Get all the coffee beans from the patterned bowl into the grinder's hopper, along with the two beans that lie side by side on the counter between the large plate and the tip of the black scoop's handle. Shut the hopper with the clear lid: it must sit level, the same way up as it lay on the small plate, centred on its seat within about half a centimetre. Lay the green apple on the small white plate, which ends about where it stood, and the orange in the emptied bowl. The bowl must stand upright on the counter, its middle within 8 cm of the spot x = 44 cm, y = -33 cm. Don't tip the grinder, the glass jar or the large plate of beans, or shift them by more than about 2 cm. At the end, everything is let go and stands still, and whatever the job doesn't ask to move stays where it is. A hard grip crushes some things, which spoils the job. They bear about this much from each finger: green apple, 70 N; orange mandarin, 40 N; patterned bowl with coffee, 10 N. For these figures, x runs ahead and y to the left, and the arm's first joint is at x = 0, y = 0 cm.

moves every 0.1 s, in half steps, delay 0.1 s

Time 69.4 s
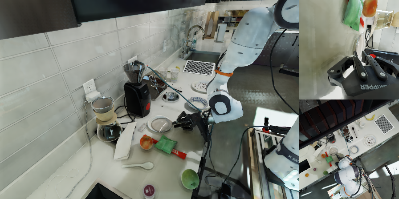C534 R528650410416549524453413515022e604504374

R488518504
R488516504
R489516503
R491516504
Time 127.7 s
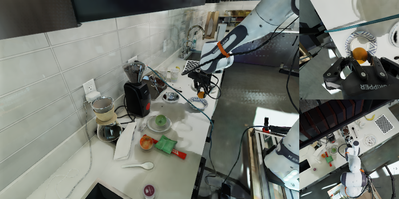C534 R582635461501600501439500579046e621498374

R478574531498498503490
R479564527
R479556527
R480548525498496503490
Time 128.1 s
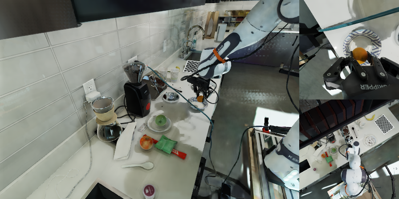C534 R583644462501600501441500580046e618501380

R478542524498494503490
R479534522498494503490
R479530520498494503490
R479530520498494503490
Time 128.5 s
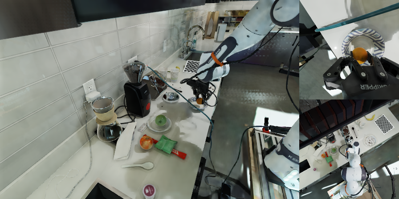C534 R583648463501600500441500581046e616504383

R479530520498494503490
R479532520498494503490
R477532519498492503490
R478528517498492503490
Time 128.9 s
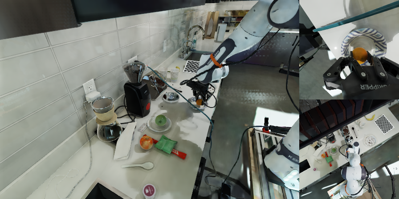C534 R583650463501600500441501581046e616505385

R478522517498492503490
R478516517498494503490
R478514517500494504516
R478512517500494504516
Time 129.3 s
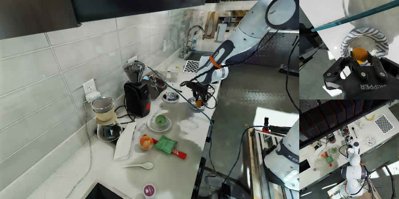C534 R583652463501600500441501581046e615506386

R480512514498494503516
R483510508499496502507
R489508503
R496504500
